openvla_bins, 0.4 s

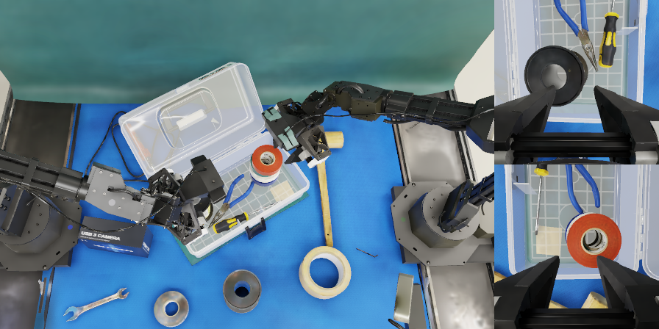R 79 -27 972, -43 51 75, -54 -81 25, 37. L -113 88 919, 29 8 95, 51 83 -22, 39. Camera 1018, 2 -40 -91

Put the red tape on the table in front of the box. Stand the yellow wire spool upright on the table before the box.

121 140 146 128 128 128 147 132 130 149 128 128 128 155
